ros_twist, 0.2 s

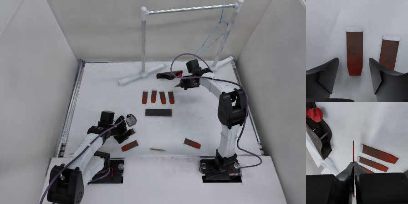R 470 -131 94, 43 8 -90, -89 -13 -44, 2. L 179 207 42, 34 -55 -76, -86 -51 -2, 55. Camera -162 53 978, 50 -1 -87, -1 -100 0

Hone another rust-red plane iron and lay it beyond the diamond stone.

right_twist: {linear: {x: 0.002, y: -0.003, z: -0.012}, angular: {x: -0.08, y: 0.07, z: -0.14}}
right_gripper: {position: 0.000}
left_twist: {linear: {x: -0.009, y: 0.008, z: -0.019}, angular: {x: 0.02, y: 0.02, z: 0.00}}
left_gripper: {position: 0.057}
